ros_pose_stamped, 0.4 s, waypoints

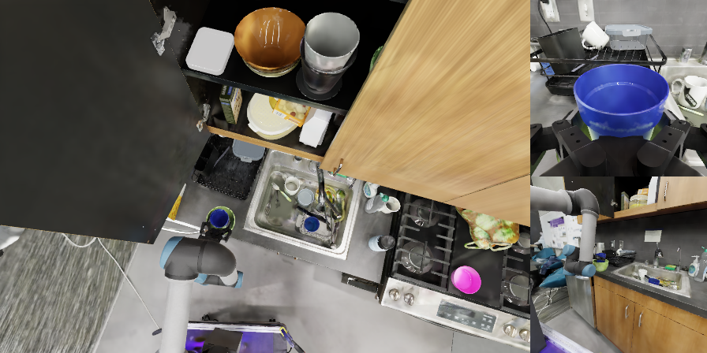R 578 144 243, 94 -7 -34, -8 -100 0, 85. Camera 444 -122 1686, 26 6 -96, 20 -98 -1
pose: {position: {x: 0.5781, y: 0.1438, z: 0.2425}, orientation: {x: 0.819, y: -0.031, z: 0.573, w: 0.022}}
gripper: {position: 0.0849}

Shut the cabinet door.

pose: {position: {x: 0.5467, y: 0.1459, z: 0.2486}, orientation: {x: 0.818, y: -0.032, z: 0.573, w: 0.022}}
gripper: {position: 0.0850}
